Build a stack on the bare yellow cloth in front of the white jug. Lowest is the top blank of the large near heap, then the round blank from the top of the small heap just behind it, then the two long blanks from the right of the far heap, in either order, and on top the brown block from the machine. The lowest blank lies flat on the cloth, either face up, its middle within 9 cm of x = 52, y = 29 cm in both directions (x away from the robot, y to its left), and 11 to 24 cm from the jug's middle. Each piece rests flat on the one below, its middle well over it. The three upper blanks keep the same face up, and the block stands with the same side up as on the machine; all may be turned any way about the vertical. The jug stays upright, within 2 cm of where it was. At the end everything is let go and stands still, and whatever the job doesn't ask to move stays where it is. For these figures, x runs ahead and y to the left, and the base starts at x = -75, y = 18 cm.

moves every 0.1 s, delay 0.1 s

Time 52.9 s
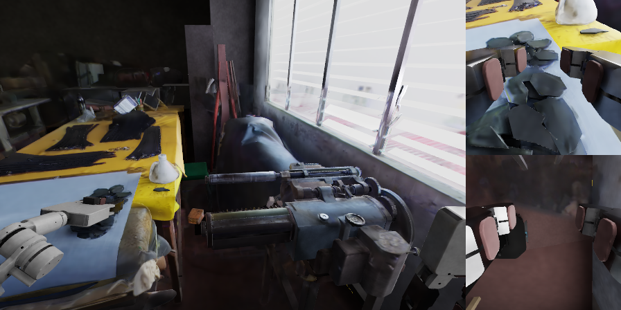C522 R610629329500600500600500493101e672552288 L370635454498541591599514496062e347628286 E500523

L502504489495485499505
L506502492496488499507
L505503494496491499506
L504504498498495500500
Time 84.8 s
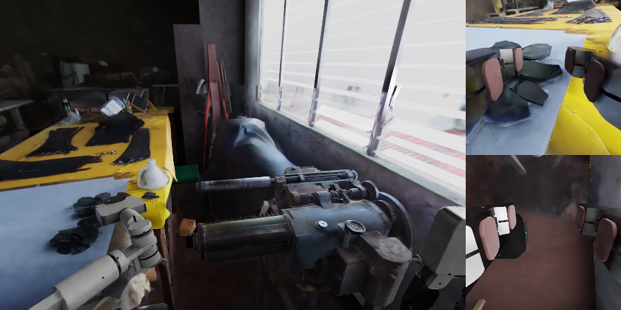C523 R612629327500600500600500496101e676552288 L359640461435527571575510565080e395620308 E500523

L501498500499500497507
hold
hold
hold
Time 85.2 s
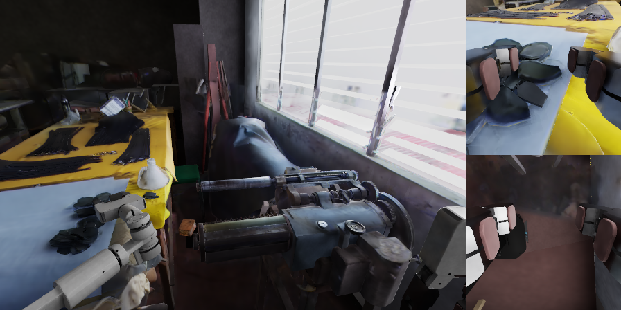C523 R612629327500600500600500496101e676552288 L359640461436530571575508565089e396619308 E500523

hold
L500501500499501499500
L499502501499501498500
L500502501499501497500
L498504501498502497500
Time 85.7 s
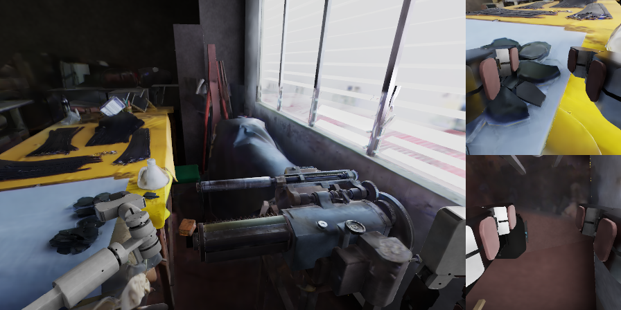C523 R612629327500600500600500496101e676552288 L360640461437532571576507564089e395619308 E500523

L499502501498502498500
L499501500
L499501500500500499493
L500501500500500500493
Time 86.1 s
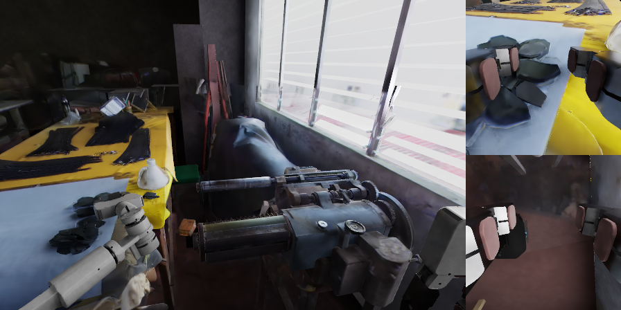C523 R612629327500600500600500496101e676552288 L359641461439535571578507563085e394619308 E500523

L500500500501501501496
L500500500
L500502499502500503500
L501501500503500504500
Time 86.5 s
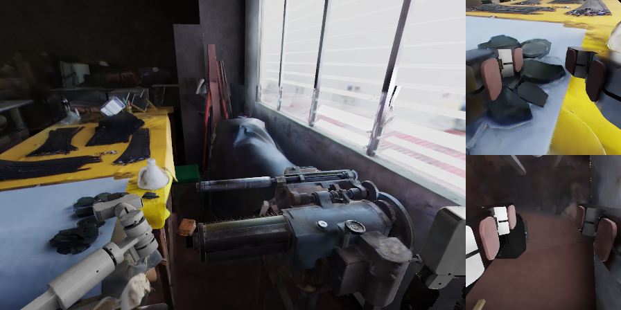C523 R612629327500600500600500496101e676552288 L359641461439533572577507563076e393620307 E500523

L501501499503501504494
L500500499504501505495
L501501499502501503500
hold
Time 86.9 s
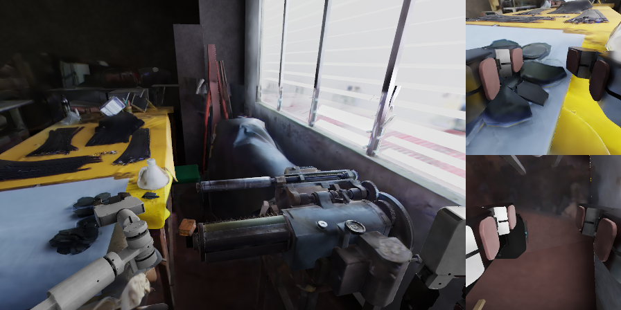C523 R612629327500600500600500496101e676552288 L359641461437526573577509563072e393622306 E500523

hold
hold
hold
hold
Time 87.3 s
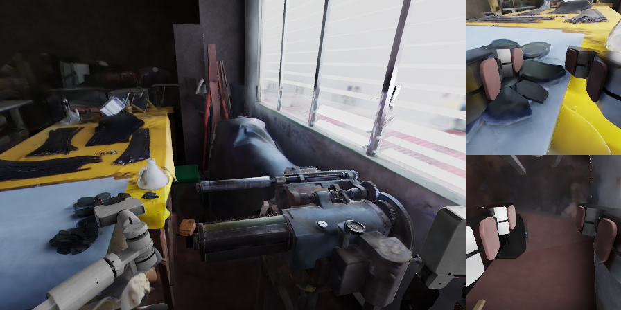C523 R612629327500600500600500496101e676552288 L359641461438526574578509562073e392623305 E500523

hold
hold
L499500500
L499499501500500500494
L500499501500500500494
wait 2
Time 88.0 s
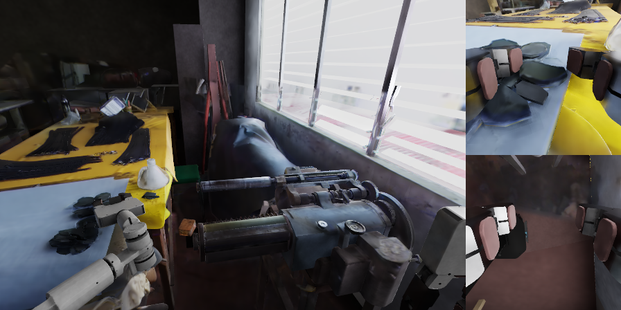C523 R612629327500600500600500496101e676552288 L359641461438526574578509562067e392623305 E500523

hold
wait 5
L500497500
L500493500
L500488500
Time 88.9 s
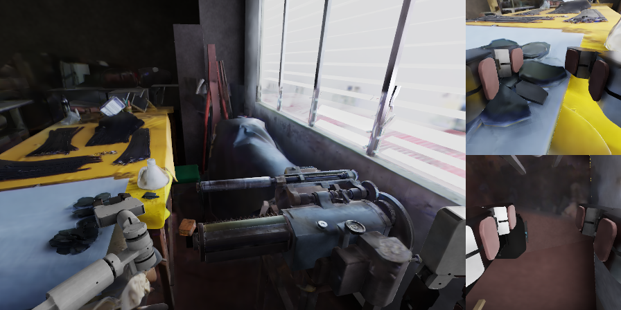C523 R612629327500600500600500496101e676552288 L359641461438526574578509562066e392623305 E500523

L501484501
L502483502
L503484502
L502491501
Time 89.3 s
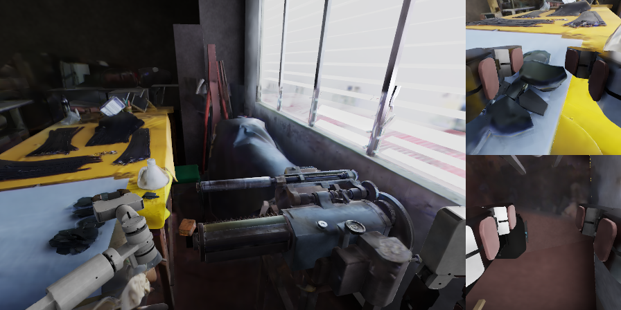C523 R612629327500600500600500496101e676552288 L359635461438526574578509562066e392621306 E500523

L501497500
hold
hold
hold
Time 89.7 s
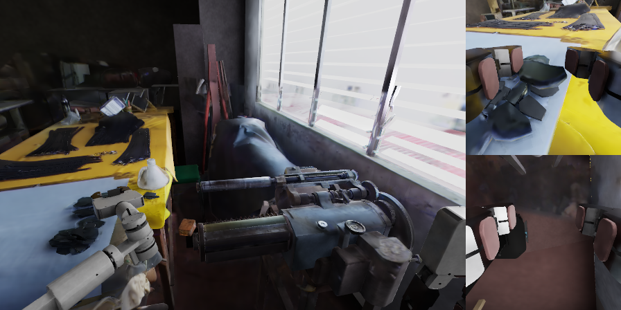C523 R612629327500600500600500496101e676552288 L360633462438526574578509562066e392621307 E500523

hold
L506498503500502500500
L513496506500504499500
L522493510500508498500
L530490513501511497500
L532491514501511497500
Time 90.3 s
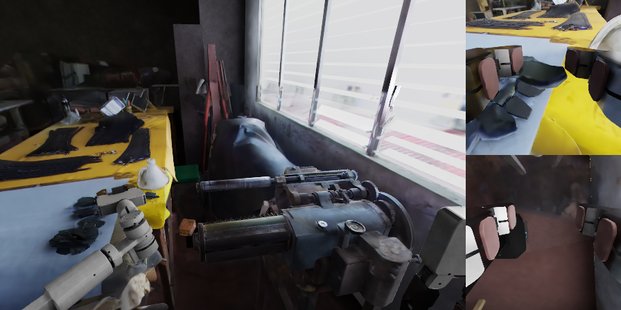C523 R612629327500600500600500496101e676552288 L367631465445527579583507555066e391621306 E500523

L532492515500511497500
L529495513500510497500
L525497511500508498500
L524500512500508498500
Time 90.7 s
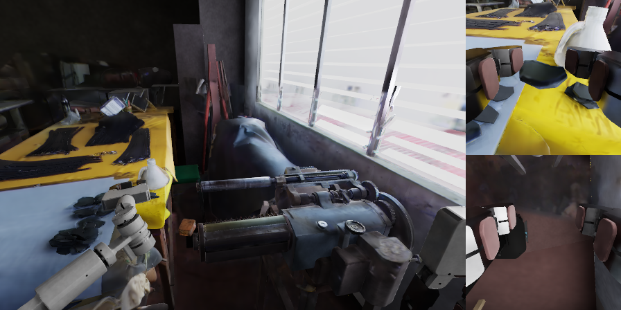C523 R612629327500600500600500496101e676552288 L381628471460529587591503541066e388622305 E500523

L524501512500509498500e490497501
L523503511500508498500
L522502512500508498500
L520502510500507499500
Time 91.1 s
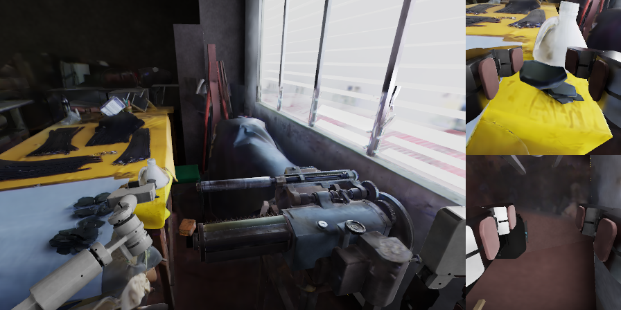C523 R612629327500600500600500496101e676552288 L392630476472531591596500529066e386622305 E500523

L517502509500506499500
L513502506500504499500
L507500504500502499500
L503500502
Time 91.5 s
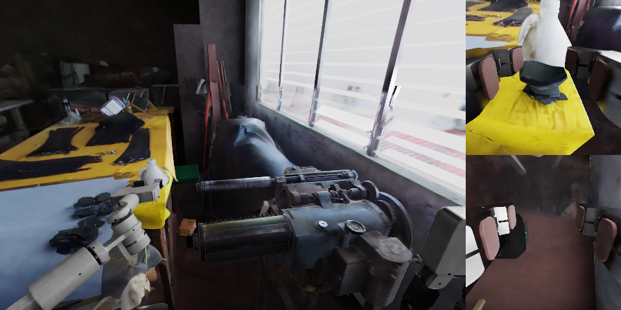C523 R612629327500600500600500496101e676552288 L398631479480531593598498522066e384621306 E500523

hold
hold
hold
L501507502
L502513504
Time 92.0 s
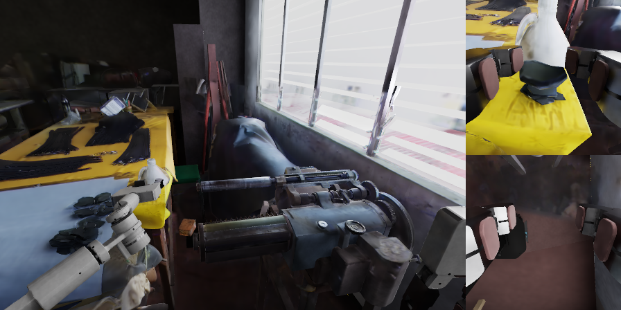C523 R612629327500600500600500496101e676552288 L398631480481531593598498521066e384621306 E500523

L502515503
L501515501
L500513500
L500511500
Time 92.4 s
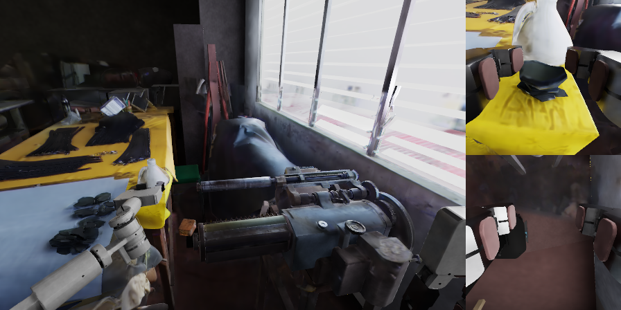C523 R612629327500600500600500496101e676552288 L399636481481531593598499521066e385621306 E500523

L500507500
L500503500
L500501500500501500506
L500500500500501500506
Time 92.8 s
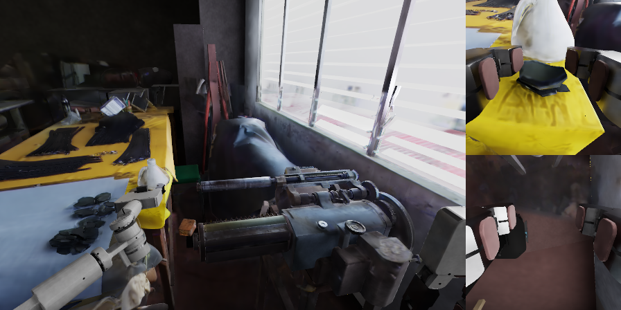C523 R612629327500600500600500496101e676552288 L399639481481531593598498520068e385622305 E500523

hold
hold
hold
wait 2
L501500500500500500512
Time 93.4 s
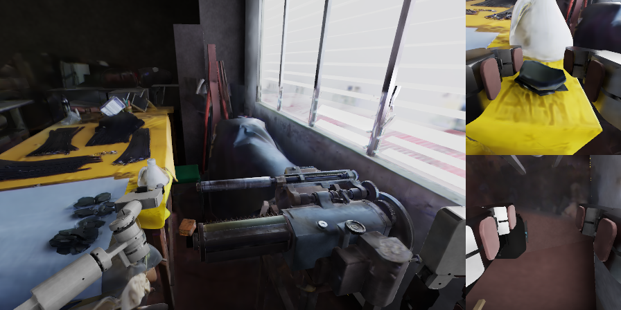C523 R612629327500600500600500496101e676552288 L399639481482531593598498520071e385622305 E500523

L500500500500500500512
hold
hold
hold
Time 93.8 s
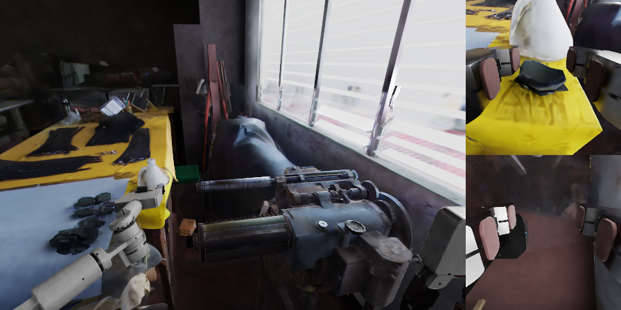C523 R612629327500600500600500496101e676552288 L399639481482531593598498520083e385622305 E500523

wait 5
L500497500500500500506
L500495500500500500506
L500487498500500500505
L499479496
L492480482499496500496
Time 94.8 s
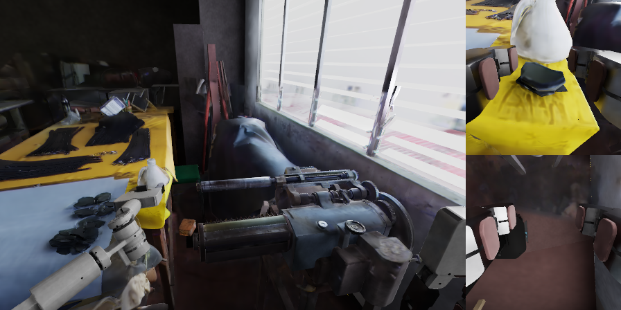C523 R612629327500600500600500496101e676552288 L399636480482532593598498520091e385622305 E500523

L485486469498492500495
L479492458496487499494
L473496450494484499493
L477502452496486499500
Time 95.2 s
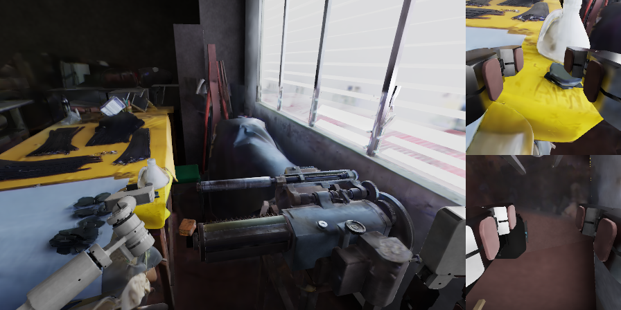C523 R612629327500600500600500496101e676552288 L389630465467536587593500536078e387624303 E500523

L480507455498488498500
L483514460498490498493
L485517465499492499493
L491515479499495500500
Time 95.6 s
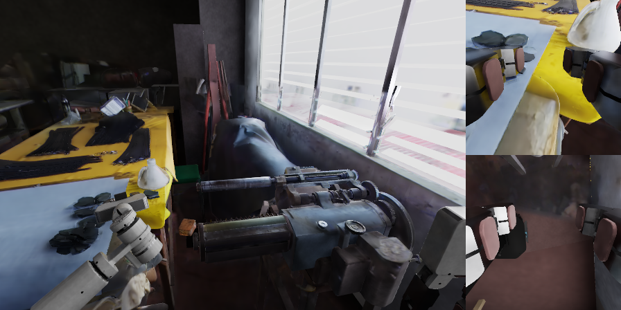C523 R612629327500600500600500496101e676552288 L380634447453539579586500552074e391629300 E500523

L496514491e496504495
L498513498e494503496
L498512500
L499509501
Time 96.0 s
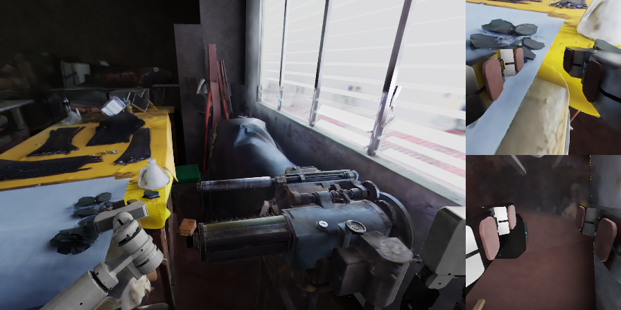C523 R612629327500600500600500496101e676552288 L379639443451540577584500554075e391631297 E500523

L499506501
L500503500
hold
hold
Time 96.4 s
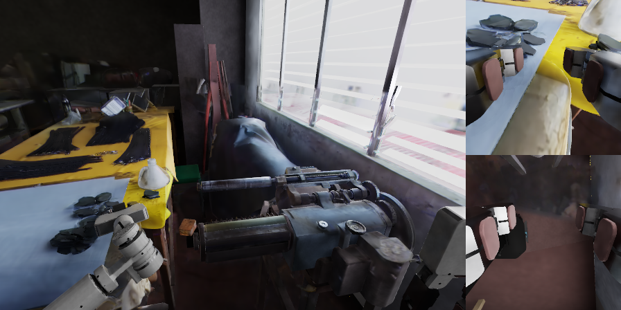C523 R612629327500600500600500496101e676552288 L379642443451540577584500554075e391632296 E500523

hold
L499500501
L499500502
L498500503500499500500
L497500504
L497500505500499499500
L496500506
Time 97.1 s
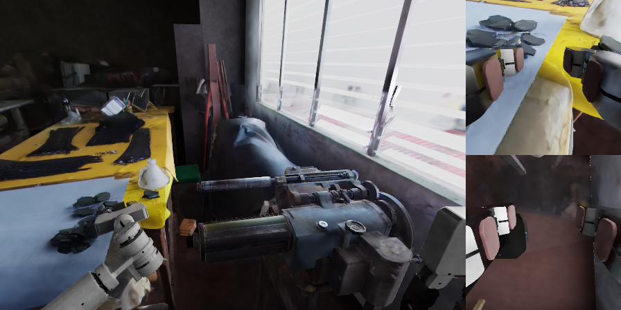C523 R612629327500600500600500496101e676552288 L378642444449540576583500555074e391631297 E500523

L496499507500498500500
L496499507
L497499507
L496500507500498500500
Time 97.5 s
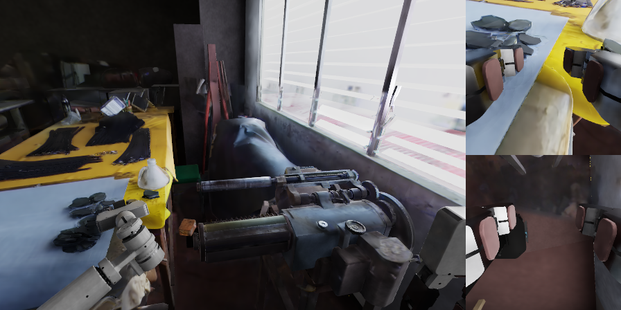C523 R612629327500600500600500496101e676552288 L376641447448540575582500557074e392629299 E500523

L496499506
L500500500500500500500
L500500500500500500500
L500502502
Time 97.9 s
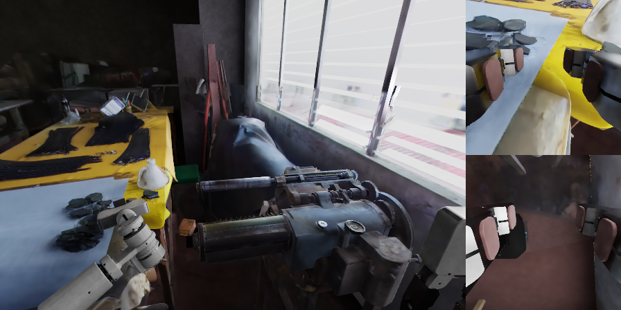C523 R612629327500600500600500496101e676552288 L376641448448540575582499557075e393628300 E500523

L500499501
L500500500
hold
L501497499
L503495497
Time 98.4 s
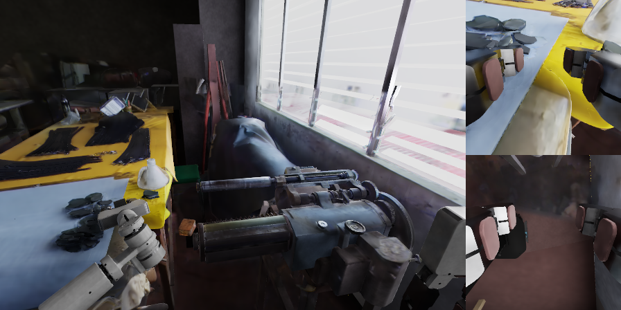C523 R612629327500600500600500496101e676552288 L376641448447540575582500558075e393628300 E500523

L502488496
L500481496
L494476497
L489474497500502500500
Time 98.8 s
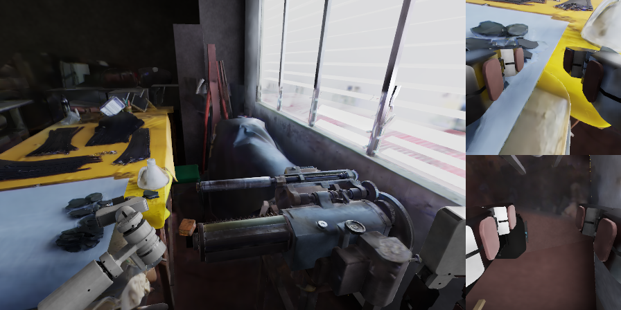C523 R612629327500600500600500496101e676552288 L376636447447541575582500558075e391628300 E500523

L472480494500510500500
L455486491500516500500
L442491486500518500500
L437493486501520500500
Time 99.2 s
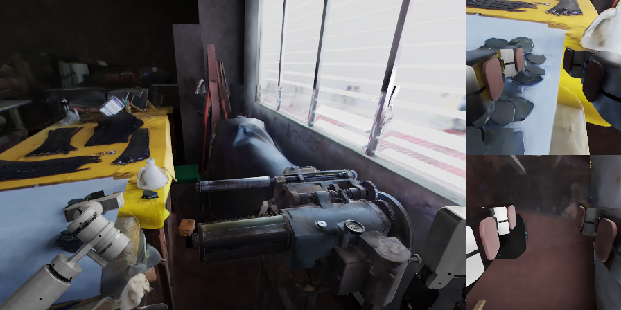C523 R612629327500600500600500496101e676552288 L363629444462541583591499542075e372629292 E500523

L437496484501519501500e405481437
L438501483500517501500e416469437
L439506482501516501500
L437508481502515501500
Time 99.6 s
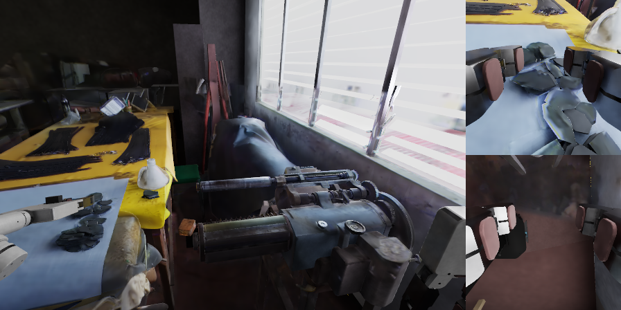C523 R612629327500600500600500496101e676552288 L339628439489540591599498513075e336620267 E500523

L447514482501513501500
L455515485501510502500
L474516491500505501500
L488517496
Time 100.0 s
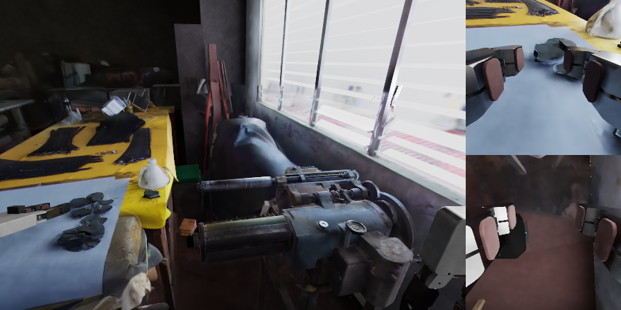C523 R612629327500600500600500496101e676552288 L319633432505537593600499495075e315598249 E500523

L499516500
L500517501
L500513501
L500509500
